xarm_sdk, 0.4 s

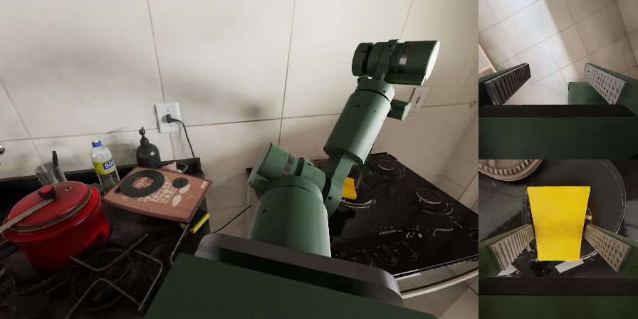R -168 -873 17, -1 0 -100, -100 6 1, 83. L 444 436 3, 28 0 -96, 1 -100 1, 85. Base. Head -76 31. Camera 66 -52 595, 21 -82 -53, -97 -25 1
right.set_servo_cartesian([-167.8, -872.6, 16.9, 179.7, -0.2, -93.5])
right.set_gripper_position(828)
left.set_servo_cartesian([444.1, 436.0, 3.3, 179.6, -16.3, 0.7])
left.set_gripper_position(850)
base.move(0.0, 0.0, 0.0)
head.move(-75.7, 31.4)

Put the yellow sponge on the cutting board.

right.set_servo_cartesian([-168.2, -872.7, 9.8, 179.7, -0.3, -93.4])
right.set_gripper_position(850)
left.set_servo_cartesian([444.2, 435.9, 3.3, 179.6, -16.3, 0.7])
base.move(-0.1, -0.1, 0.0)
head.move(-75.6, 31.4)
